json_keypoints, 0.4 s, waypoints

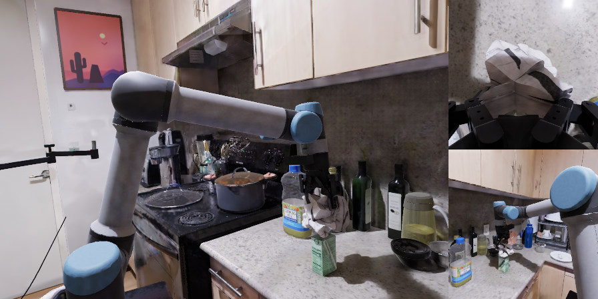R 620 -50 197, 0 -14 -99, -5 99 -14, 71. Camera 30 -668 473, 42 90 -11, 90 -42 -7
{"arm": {"points": [619.7, -33.1, 315.9, 622.4, -94.7, 203.5, 617.9, -5.1, 190.8]}}

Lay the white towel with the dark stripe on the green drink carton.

{"arm": {"points": [619.5, -34.3, 309.5, 621.7, -94.4, 196.7, 617.6, -7.3, 184.6]}}
